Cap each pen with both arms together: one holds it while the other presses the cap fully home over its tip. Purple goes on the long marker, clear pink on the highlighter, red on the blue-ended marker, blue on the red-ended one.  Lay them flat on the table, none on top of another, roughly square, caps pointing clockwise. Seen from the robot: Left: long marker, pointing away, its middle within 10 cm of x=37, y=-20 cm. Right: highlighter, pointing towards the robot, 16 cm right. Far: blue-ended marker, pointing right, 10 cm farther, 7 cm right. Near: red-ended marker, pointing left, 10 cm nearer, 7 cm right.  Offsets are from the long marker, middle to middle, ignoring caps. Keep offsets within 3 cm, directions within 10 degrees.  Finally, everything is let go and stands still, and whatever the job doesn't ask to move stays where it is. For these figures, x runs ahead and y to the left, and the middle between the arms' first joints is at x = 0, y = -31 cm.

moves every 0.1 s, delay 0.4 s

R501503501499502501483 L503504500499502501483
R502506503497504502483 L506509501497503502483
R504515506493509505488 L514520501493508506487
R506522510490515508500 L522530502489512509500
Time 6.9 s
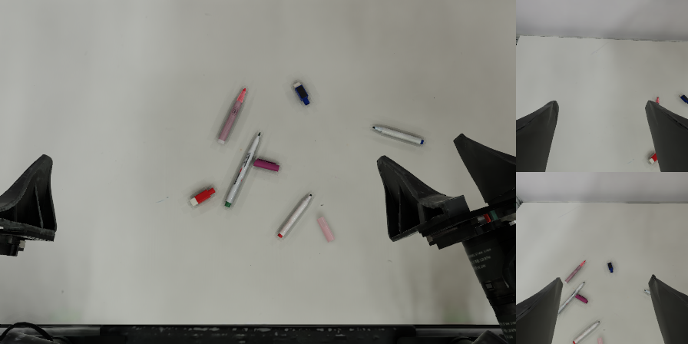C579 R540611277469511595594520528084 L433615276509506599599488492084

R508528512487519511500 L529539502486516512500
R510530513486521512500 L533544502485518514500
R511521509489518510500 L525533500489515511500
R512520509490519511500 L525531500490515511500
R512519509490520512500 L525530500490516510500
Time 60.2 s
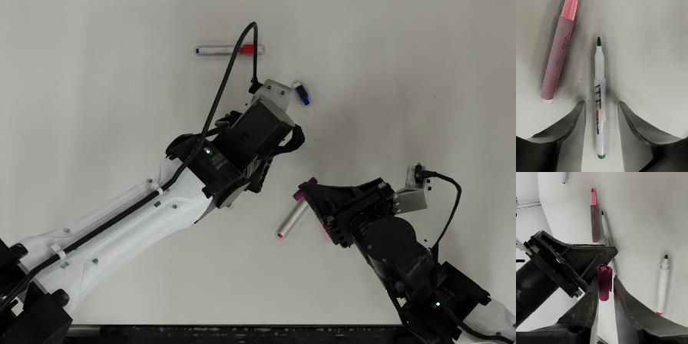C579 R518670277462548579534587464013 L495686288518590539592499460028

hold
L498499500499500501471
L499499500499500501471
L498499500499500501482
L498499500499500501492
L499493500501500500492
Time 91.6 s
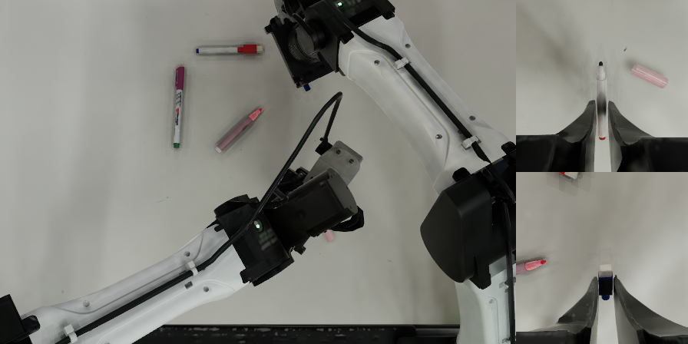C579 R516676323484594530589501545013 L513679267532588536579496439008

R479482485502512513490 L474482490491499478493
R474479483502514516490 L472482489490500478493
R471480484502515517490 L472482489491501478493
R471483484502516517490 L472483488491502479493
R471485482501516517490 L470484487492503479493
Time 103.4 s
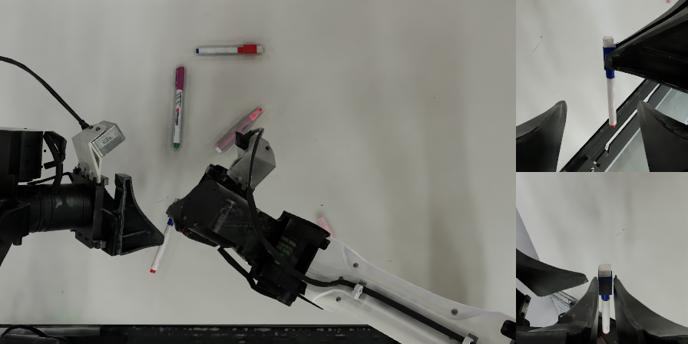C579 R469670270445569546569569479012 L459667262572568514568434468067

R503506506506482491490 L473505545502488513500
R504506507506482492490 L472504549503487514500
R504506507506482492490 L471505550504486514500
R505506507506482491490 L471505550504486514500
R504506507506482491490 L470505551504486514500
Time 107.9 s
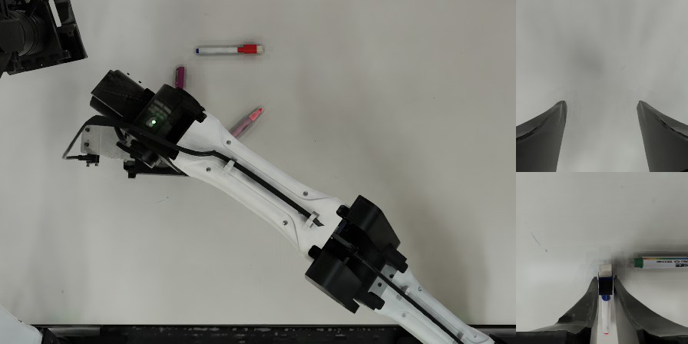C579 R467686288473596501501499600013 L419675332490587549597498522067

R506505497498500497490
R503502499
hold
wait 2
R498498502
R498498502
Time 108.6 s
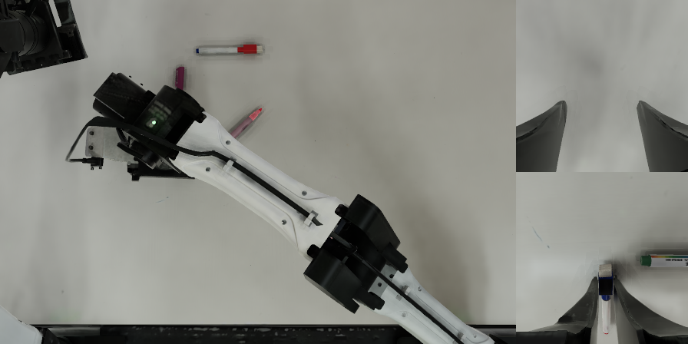C579 R469687287476597499501501600012 L419675332490587549597498522067

R498498502
R498498501
R498498501
R498498501
R499498501
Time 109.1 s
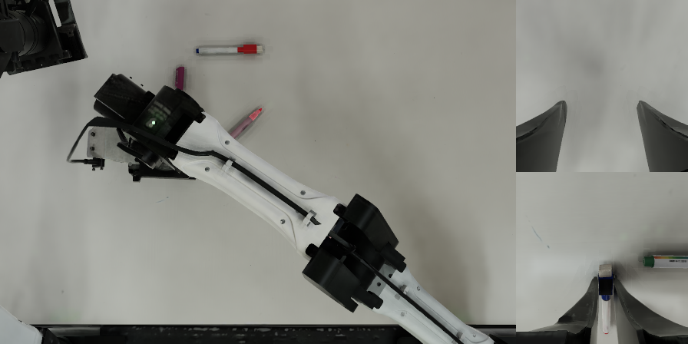C579 R469688287477597498501502600013 L419675332490587549597498522067

R499498501
hold
hold
R500500500501500500515
R500499500501500500515
R500500500500500500514
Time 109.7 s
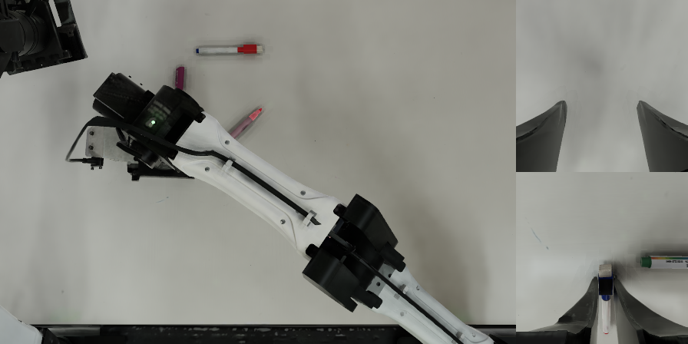C579 R468687287476597499501501600013 L419675332490587549597498522067

hold
hold
hold
hold
hold
hold
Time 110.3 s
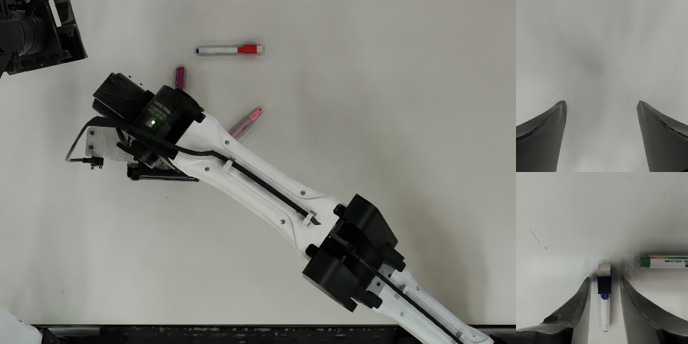C579 R468687287476597500501501600026 L419675332490587549597498522067

R499494500501500501500
R498488500501500503500
R497477501503500505500
R496465503504500507500
R496459503505501508500
R495455504506501509500
R504463498505506508540
R514473494503511507540
R526481489502518506530 L507500498500501500500
R529482490503524508500 L514500496500503500500
R517481497505521509500 L514500496500503500500
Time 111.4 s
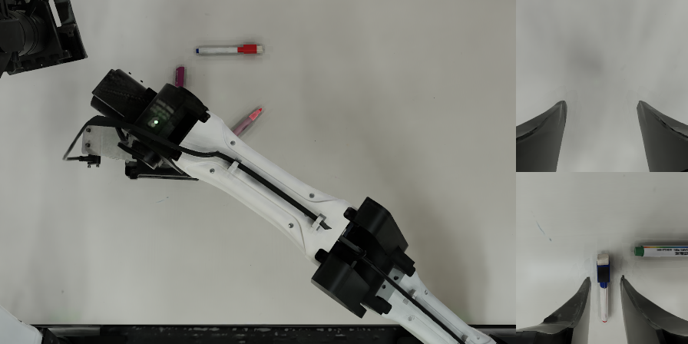C579 R468682287473596502501498600032 L419675332490587549597498522067

R515481501505521510500 L526501492500506500500
R514483504506522510500 L540501487500510500500
R522489500504523508500 L547501484500512500500
R525488498503523507500 L551496483500513500500
R523485499504523508500 L549490485502512499500
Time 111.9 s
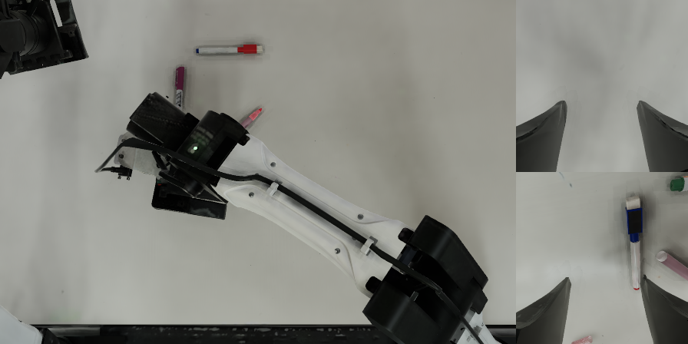C579 R480680279474596505516500599067 L420675332491587549598498522067

R523486499504523508500 L548488486503512499500
R516487502503519506500 L535489487503509499500
R516489502503519506500 L536492486502509500500
R518491500503520506500 L538493486502510500500
R527494495502522505500 L545493484502511499500
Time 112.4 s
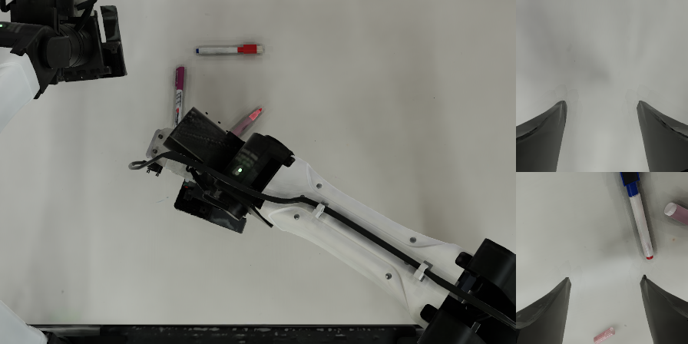C579 R490679275472595511537500593067 L436678328497588547600499508067

R520491498502518505500 L537492486502509499500
R518488501503518506500 L537491485502509499500
R519491501503519506500 L537491485502509499500
R527495496502521505500 L544492483502511499500
R521494498502518504500 L536492485502509499500
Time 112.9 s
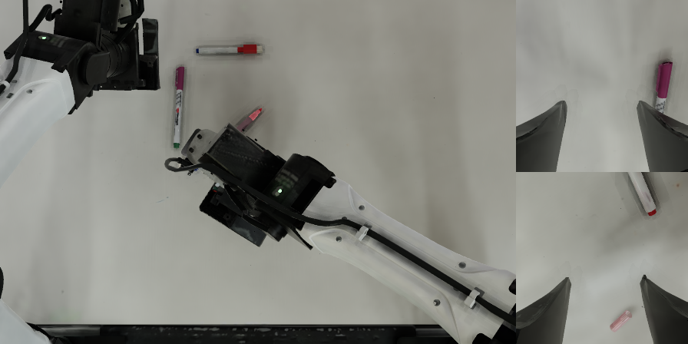C579 R499679271472595516553501585067 L450678324503588548600499495067

R520493499503518504500 L538492485502509499500
R520493499503519505500 L538493486502509499500
R528496495502521504500 L543493485502510499500
R522495498502518504500 L536493488502509499500
R519494500503518504500 L536493489502508498500
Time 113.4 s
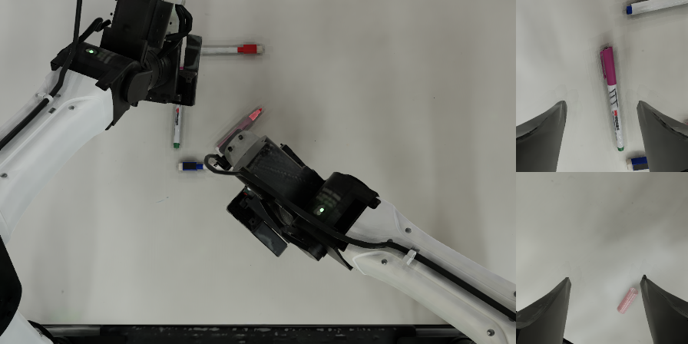C579 R507678267473594521566502575067 L463678320509588547599499483067

R516496501503516503500 L530493493501507498500
R518498499502516502500 L530493495501506498500
R517498500502515502500 L529494496501506499500
R514497501502513502500 L528497494501506499500
R513498501502511502500 L522501492499505500500
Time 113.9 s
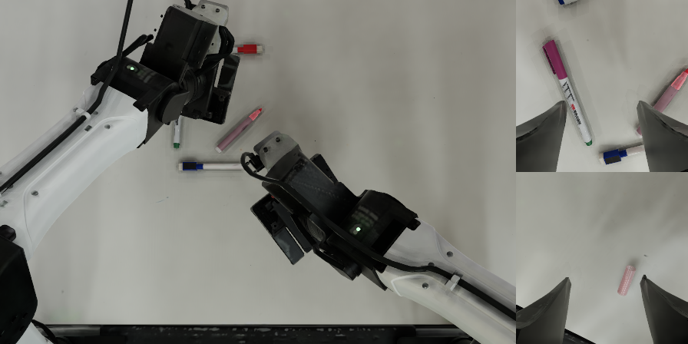C579 R515677264474593526578504562067 L476678314515588546596499471067

R509498503502509502500 L514502494499503500500
R508498503502508502500 L513501496
R508498504502508501500 L514500496499503500500
R509498503502508501500 L516500496499503500500
R510498503503509501500 L517500495499504500500
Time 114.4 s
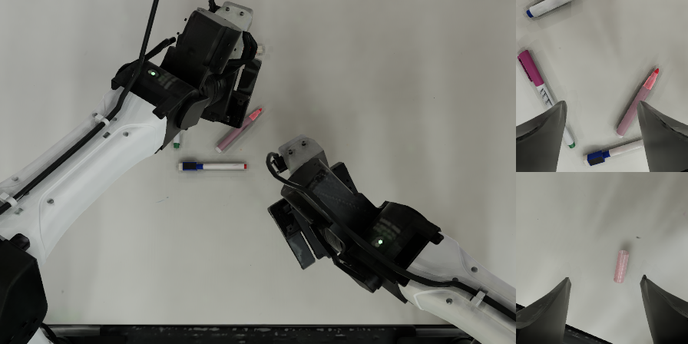C579 R520677262476593528585505553067 L484677313518586547594499465067

R510498502502509501500 L516500493499504500500
R508498503502508501500 L512500493499503500500
R506499504502506501500 L510500494
R505499504502505500500 L508500496
R505500504502505500500 L507500496
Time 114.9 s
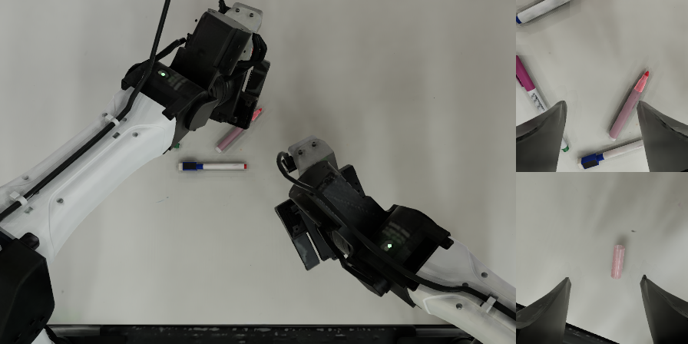C579 R522677261477593529587506549067 L487677313520586547593499463067

R504499504502505500500 L507500496
R504499504502505501500 L507500496
R504498504502504501500 L506500496
R503499503502503501500 L504501497
R500499503 L501501498
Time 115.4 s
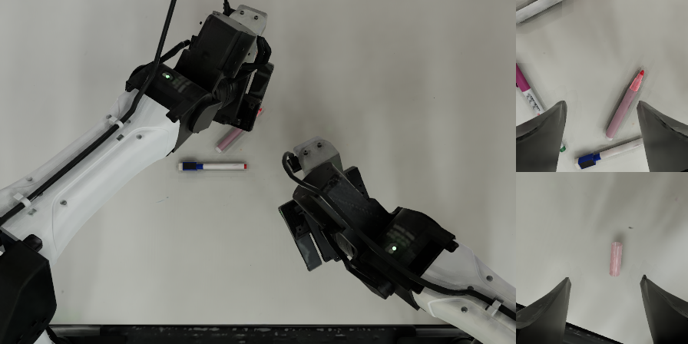C579 R523677261477593530588506548067 L488677312520586547593499462067

L499501499
hold
hold
hold
hold
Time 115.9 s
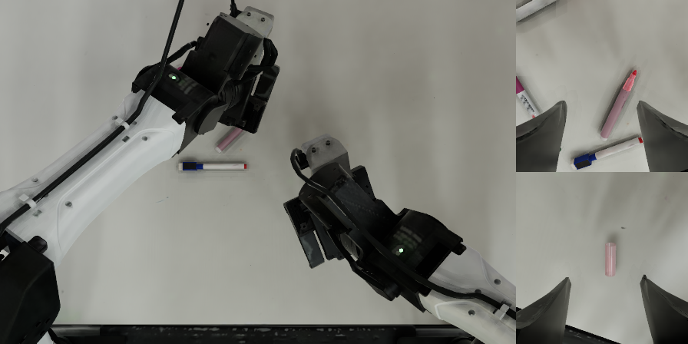C579 R524677262478592533590506544067 L490677312521586546592498461067

hold
R500501499502500500465 L501500499500503501500
R499501500504500502465 L502500497500506501500
R499502502508500504474 L505500493501514501500
R498500505512501506500 L507500489502521502500
R497504505510501504500 L509500485502527503500
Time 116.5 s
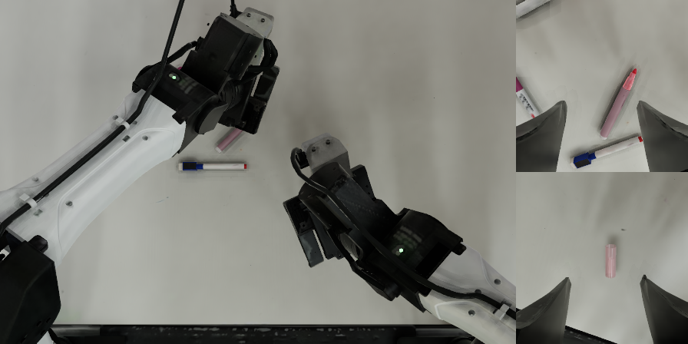C579 R524677263478592533590506544063 L490677311521587545592498461067

R496508504507501501500 L510500483503528503500
R495508504503501500500 L507500484503524502500
R497511502500500498500 L504500486503518502500
R499513500498500497500 L502497490503513500500
R501514498497500496500 L502494494503510500500
